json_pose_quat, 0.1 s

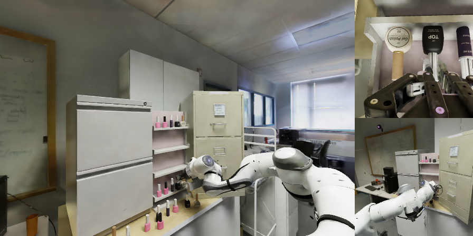R 821 -190 141, 82 -5 -57, 7 100 1, 15. Camera 35 452 573, 77 -63 1, -63 -77 -1
{"arm": {"position": [0.821, -0.190, 0.141], "rotation": [0.464, 0.035, 0.885, -0.011], "gripper": 0.015}}

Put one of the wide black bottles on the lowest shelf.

{"arm": {"position": [0.821, -0.192, 0.139], "rotation": [0.469, 0.032, 0.883, -0.016], "gripper": 0.036}}
